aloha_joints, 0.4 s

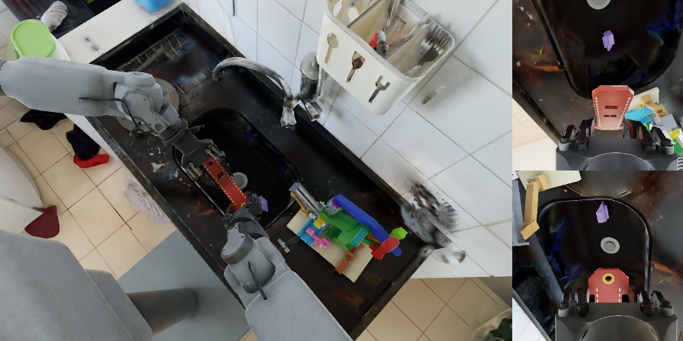R joints 53 54 -111 123 -102 17 -12, 400 21 289, 32 52 -79, -95 14 -29, 56. L joints -4 -21 52 -113 154 -9 -46, 401 83 321, 13 -68 -72, 94 -14 30, 50. Camera 293 -157 1080, 23 25 -94, 73 -68 0
[-0.075, -0.369, 0.911, -1.975, 2.682, -0.159, -0.796, 0.56, 0.929, 0.948, -1.944, 2.153, -1.774, 0.303, -0.206, 0.62]

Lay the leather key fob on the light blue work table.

[-0.120, -0.272, 0.875, -2.002, 2.635, -0.129, -0.885, 0.57, 0.929, 0.948, -1.944, 2.153, -1.774, 0.303, -0.206, 0.17]
